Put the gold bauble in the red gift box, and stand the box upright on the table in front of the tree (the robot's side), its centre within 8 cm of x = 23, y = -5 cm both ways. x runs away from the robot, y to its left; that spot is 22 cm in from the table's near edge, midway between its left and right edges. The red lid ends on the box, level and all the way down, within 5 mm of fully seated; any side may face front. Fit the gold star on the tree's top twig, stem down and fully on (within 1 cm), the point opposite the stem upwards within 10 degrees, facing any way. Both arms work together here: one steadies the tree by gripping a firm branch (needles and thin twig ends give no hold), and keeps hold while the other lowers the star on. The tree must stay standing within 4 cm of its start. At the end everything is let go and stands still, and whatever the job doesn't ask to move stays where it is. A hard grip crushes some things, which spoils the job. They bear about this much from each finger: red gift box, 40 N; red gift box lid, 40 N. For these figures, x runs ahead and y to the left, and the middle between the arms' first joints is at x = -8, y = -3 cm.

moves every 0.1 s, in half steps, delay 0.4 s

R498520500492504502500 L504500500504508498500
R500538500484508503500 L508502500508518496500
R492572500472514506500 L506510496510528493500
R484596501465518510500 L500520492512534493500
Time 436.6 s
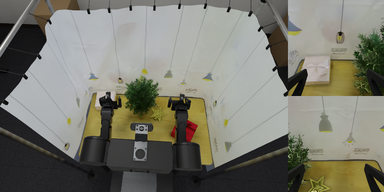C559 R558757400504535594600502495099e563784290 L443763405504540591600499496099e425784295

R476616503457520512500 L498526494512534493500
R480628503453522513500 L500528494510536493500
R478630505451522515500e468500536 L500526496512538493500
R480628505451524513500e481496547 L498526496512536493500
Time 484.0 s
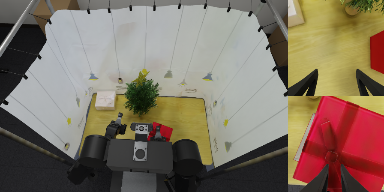C559 R516801342499586551600501500019e559779254 L457796363515586548595500469063e396772286

R506526504
R508516504
R508510504
R508508504
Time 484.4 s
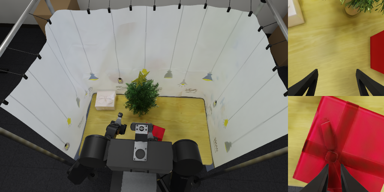C559 R509807343497586551600502502019e551780255 L457796363515586548595500469063e396772286

R508508504
R508508504
R504506504
R502504502
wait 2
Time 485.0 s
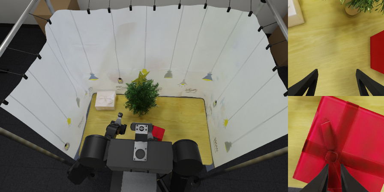C559 R509809343498586550600502502019e551780255 L457796363515586548595500469063e396772286

hold
hold
R500504504
R498506508
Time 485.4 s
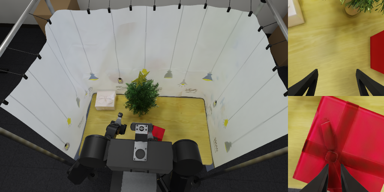C559 R509809343498586550600502502019e552780256 L457796363515586548595500469063e396772286

R499506510
R497502512
R495502510
R493502510
R494504506e509504518
R494504506e511504517
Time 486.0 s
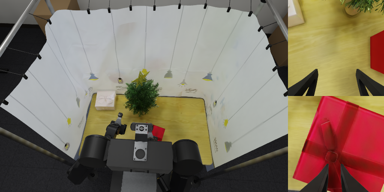C559 R509810345498587550600501502019e552781257 L457796363515586548595500469063e396772286

R490504505
R494508498
R496510498
R496510500
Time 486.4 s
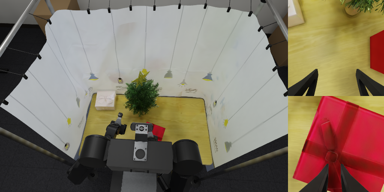C559 R509811346499587550600501500019e552782259 L457796363515586548595500469063e396772286

R496510500
R498512500e513502511
R498514502498500498490e513504517
R496516504494498496490
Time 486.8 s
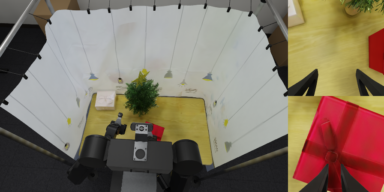C559 R508812347498587550600502501019e552782261 L457796363515586548595500469063e396772286

R496510500
R496504500
R496500498
R494500498
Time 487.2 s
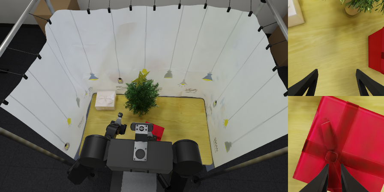C559 R508815348499588548600501500019e553783263 L457796363515586548595500469063e396772286

R494498498
R496500498
hold
R498504498498498500490
R498508500494498500490
R498512502492500498490
R498512504492500498490
R500512502492500498490
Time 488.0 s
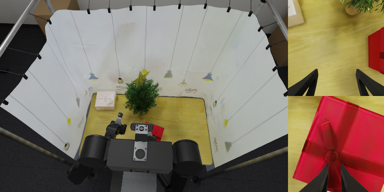C559 R508815348499588547600500501019e553783265 L457796363515586548595500469063e396772286

R502510504492502498490
R500508504
R498506506
R500506502500502500532e504502508
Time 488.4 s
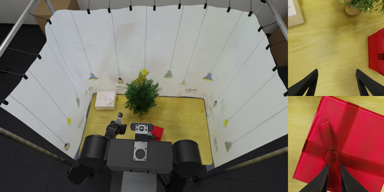C559 R508818347500591542600499502019e553783266 L457796363515586548595500469063e396772286

R500506500500502500531e504502508
R498504502500498500523
R496502498498498500505
hold
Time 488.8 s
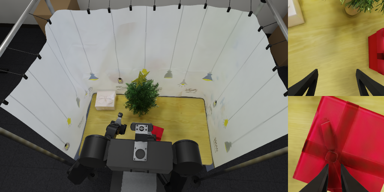C559 R508819348501592540600499500027e553784268 L457796363515586548595500469063e396772286

hold
hold
hold
hold
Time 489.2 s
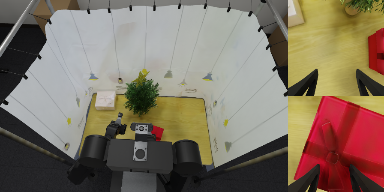C559 R507819348500592540600500501049e553784269 L457796363515586548595500469063e396772286

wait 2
R500490500502500500500
R500478500504500500500
R500454500510500501500
R500436502514500503500
R500418496518500505521
R503410486518500503521
R503422480516500505526
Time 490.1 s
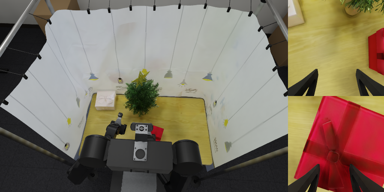C559 R507817349501591541600498501049e553784268 L457796363515586548595500469063e396772286

R501438486514500505516e490492467
R505458488510502501515e488494469
R503468490506504504508
R502478498504502504505
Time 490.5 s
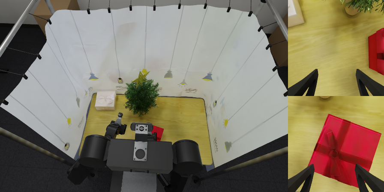C559 R507802348500586551600499501075e552783266 L457796363515586548595500469063e396772286

R500484500
R500490498
R500490498
R500492498
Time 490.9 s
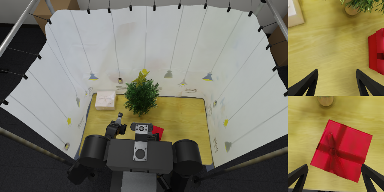C559 R508797346501584555600498502089e552782263 L457796363515586548595500469063e396772286

R500492498
R500494498
hold
hold
hold
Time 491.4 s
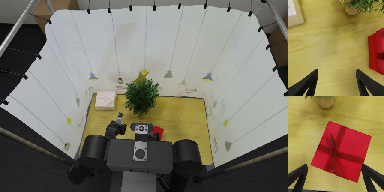C559 R508796346500583555600498502089e552782263 L457796363515586548595500469063e396772286

hold
hold
hold
hold
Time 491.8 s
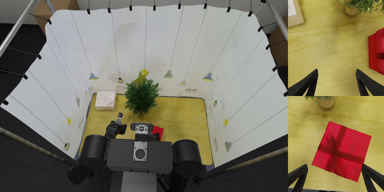C559 R508796346500583556600499501089e552782262 L457796363515586548595500469063e396772286

hold
hold
hold
hold
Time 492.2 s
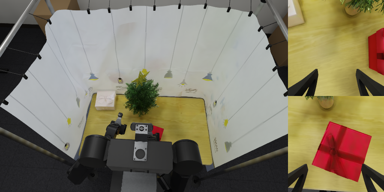C559 R508796346500583556600499501089e552782262 L457796363515586548595500469063e396772286

hold
hold
hold
hold
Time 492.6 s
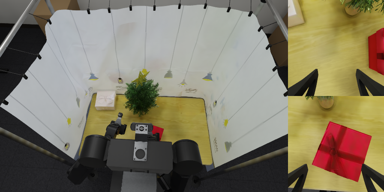C559 R508796346500583555600499501089e552782262 L457796363515586548595500469063e396772286

done
